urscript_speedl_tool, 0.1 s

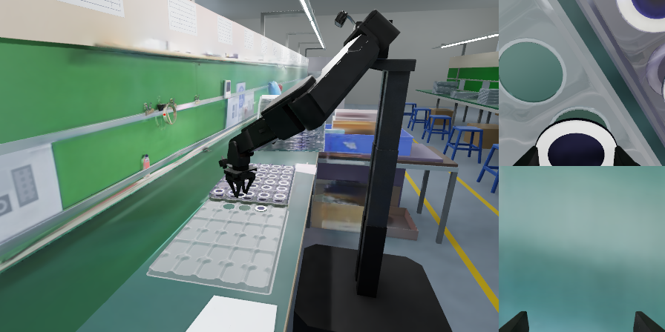R 125 347 1513, -26 96 1, 8 1 100, 57. L -31 405 953, -1 100 0, 71 1 70, 38. Camera 472, 0 31 95, 100 0 0

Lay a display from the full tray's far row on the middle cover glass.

speedl(in_tool([0.000, 0.000, 0.000, 0.00, 0.00, 0.00]), a=5) # right
rq_move(110) # right
speedl(in_tool([-0.024, -0.008, 0.018, 0.03, -0.03, -0.03]), a=5) # left
rq_move(168) # left
